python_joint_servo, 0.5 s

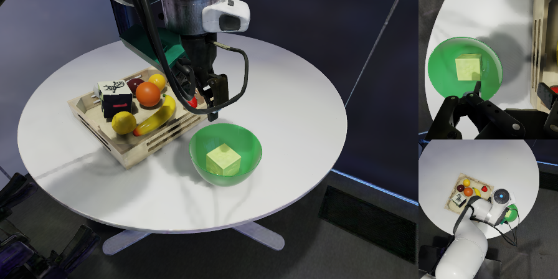R joints -22 27 2 -117 -2 146 1, 575 -207 137, 3 -2 -100, 32 95 -1, 88. Camera 246 -438 444, 60 38 -70, 54 -84 1
arm.servo_j([-0.387, 0.464, 0.043, -2.037, -0.034, 2.544, 0.016])
arm.gripper.move(0.088)

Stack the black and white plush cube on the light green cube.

arm.servo_j([-0.129, 0.360, 0.074, -2.156, -0.043, 2.523, 0.467])
